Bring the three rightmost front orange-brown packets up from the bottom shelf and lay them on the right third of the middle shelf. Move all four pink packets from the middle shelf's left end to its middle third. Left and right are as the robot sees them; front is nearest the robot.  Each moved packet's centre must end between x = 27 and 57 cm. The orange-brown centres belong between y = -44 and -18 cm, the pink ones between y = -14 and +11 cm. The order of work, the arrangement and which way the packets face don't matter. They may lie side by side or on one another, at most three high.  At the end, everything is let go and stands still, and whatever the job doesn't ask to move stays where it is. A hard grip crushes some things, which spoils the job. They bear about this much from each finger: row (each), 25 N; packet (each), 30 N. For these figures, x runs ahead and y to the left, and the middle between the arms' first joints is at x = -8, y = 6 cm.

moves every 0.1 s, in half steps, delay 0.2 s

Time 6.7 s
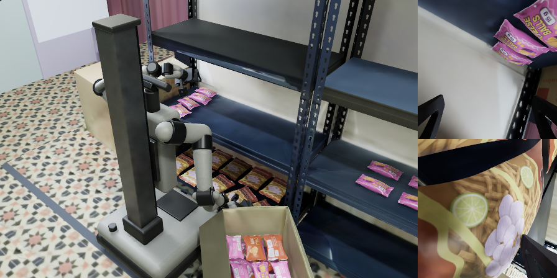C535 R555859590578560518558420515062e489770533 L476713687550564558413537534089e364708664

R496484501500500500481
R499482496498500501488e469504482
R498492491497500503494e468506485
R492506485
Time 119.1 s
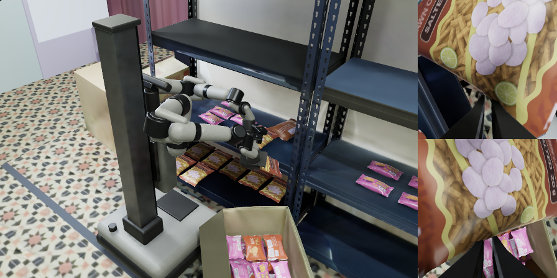C535 R539741540513591538596498473008e450664507 L539743572506589456410486458007e468697639

R504490544515494492500 L493484525512498495500
R507490544513494491500e504524483 L493486525512498495500
R505492546515492490500e504528483 L492486528512498495500
R508490536512494492500 L495486518509500495500
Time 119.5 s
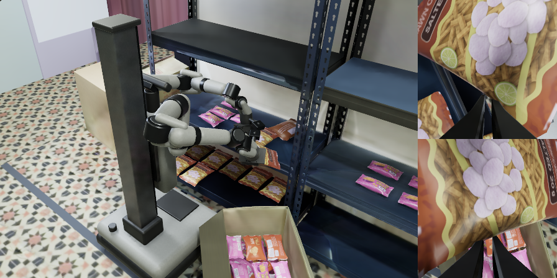C535 R540741550516585550597496477008e450668504 L539739581512594467411496454007e465690641

R508490527509496492500 L495488510507502496500
R508490525508496493500 L498490507505502496500e490474498
R507492523508496493500 L497492505505502496500e490474498
R505490524508496493500 L497496505
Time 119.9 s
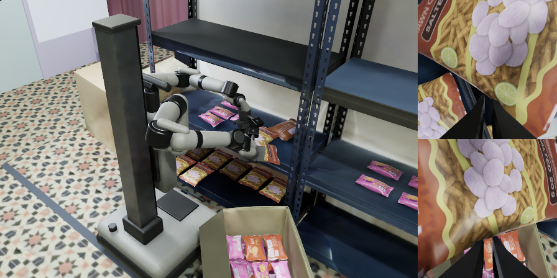C535 R540741556517581557598494479008e451671502 L539737587516595474413501451007e463686643

R506492522508498493500 L495496504504502499500
R507490523508496493500 L495496504
R505490517505496496500e502514490 L494498500
R505488512e499514493 L492500494
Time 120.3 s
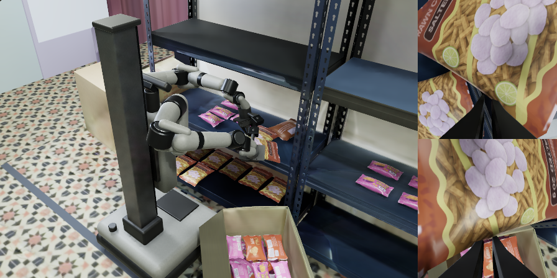C535 R541742559518579559598493480008e452672502 L540735590519595477413505450007e462684644

R505488506 L491500489
R504490505 L489500488
R503492503 L491500487
R501492504 L491500487
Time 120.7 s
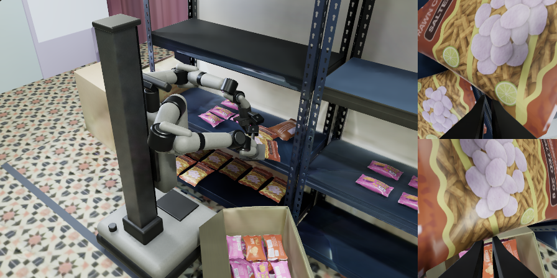C535 R542741560518578560598492480008e454673501 L540735591519595477414506450007e461683644

R501490504 L491500487
R501492504 L491500487
R515498524508496493500 L502502506506502498500
R530502543514494488500 L513504524513500494500
R541504559515492487500 L526506539513498491500
R546502561515494487500 L533506540511498491500
R549502559511496488500 L537510539508502491500
R547502554505498488500 L542514535505506493500
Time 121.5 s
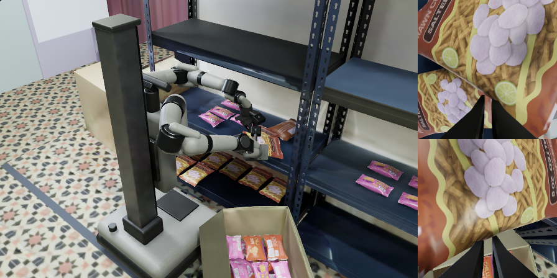C535 R547744567521573565598489481008e462674500 L544736597524596485415513449007e461682643

R551500546501502489500 L547518533499508496500
R551504540498506491500 L549522526495512497500
R555504529492512491500 L551526516490516498500
R555502524488514492500 L552528513487516498500
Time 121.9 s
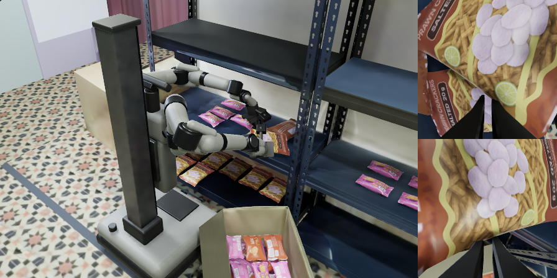C535 R556747576526570566597484479008e475673502 L555739607530594486415520452007e461683643

R536496514492508494500 L528520502492512499500
R533500508495506494500 L521520497494510502500
R538504504495508494500 L526522493494510500500
R538504507496506493500 L523522490494510500500
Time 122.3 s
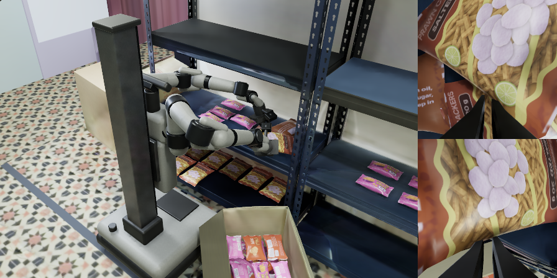C535 R563750581532574560595480474008e485672506 L564743611531592477411519458007e464687642

R529504506499504496500 L517520493496506501500
R527504500 L514518488
R527500500500504494500 L509514486498504501500
R523494502500502494500 L505508488
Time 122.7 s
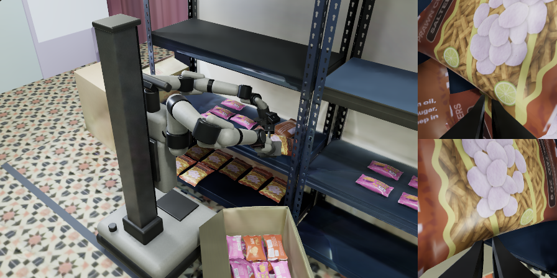C535 R568753581534575556593479471008e491672508 L569749612530592474410518460007e467690639

R520494501 L505508490
R521496500 L505508488
R520496501502500493500 L504510486
R518498503 L505510488
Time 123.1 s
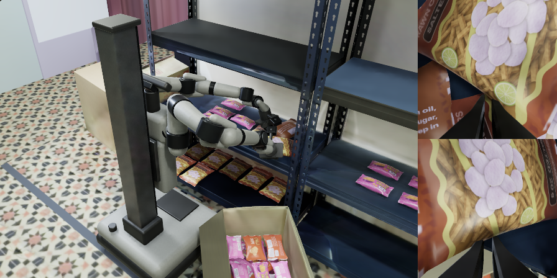C535 R570755581535576555593478470008e493672510 L571751612530592474410518461007e468692636

R517498501 L502506487
R513494502 L499500487
R510490502 L497498487
R507490502 L498498489
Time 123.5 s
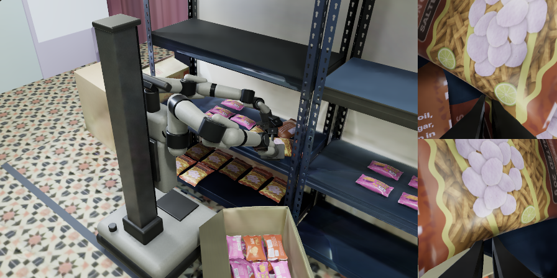C535 R572757581536575555593478470008e495673511 L572753612530592474410518461007e469693634

R507490502 L498498489
R507490502 L498498489
R507490502 L498496489
R508488503 L496496490
R508488503 L498496489
R507490502 L498496489
R507492496 L497496497
R506492489 L498496504
R508488485 L499492508
